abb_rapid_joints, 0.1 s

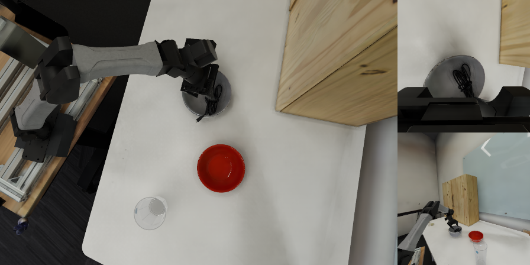R joints 32 138 110 -38 8 -56, 486 231 99, 41 10 -91, 91 -9 40, 55. Camera 527 -3 916, -4 14 -99, 97 23 0
MoveAbsJ [31.7,138.3,110.1,-38.1,7.5,-55.9], vmax, fine, tool0;
g_MoveTo 55.1;

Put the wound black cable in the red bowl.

MoveAbsJ [31.5,139.4,110.9,-37.7,7.4,-55.9], vmax, fine, tool0;
g_MoveTo 55.0;
